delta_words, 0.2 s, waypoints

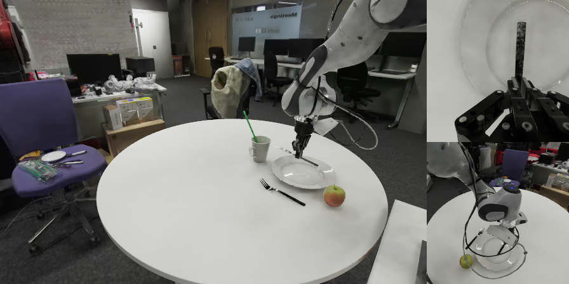R 357 485 864, -2 100 1, -71 0 -71, 10. Camera 555, -1 43 90, 100 2 0

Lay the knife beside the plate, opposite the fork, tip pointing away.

R right 4 up 7 near 4 tipnear 1 tipright 1 close 10
